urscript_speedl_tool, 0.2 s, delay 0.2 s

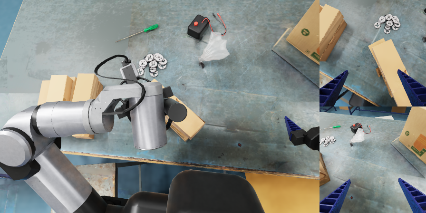R 356 606 168, -15 58 80, 98 0 19, 103. L -113 621 239, -20 85 48, 92 0 39, 103. Camera 870, -9 94 32, 100 10 0

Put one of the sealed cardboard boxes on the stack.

speedl(in_tool([0.000, 0.000, 0.000, 0.00, 0.00, 0.00]), a=5) # right
rq_move(0) # right
speedl(in_tool([-0.166, 0.137, -0.005, 0.25, -0.35, -0.57]), a=5) # left
rq_move(0) # left
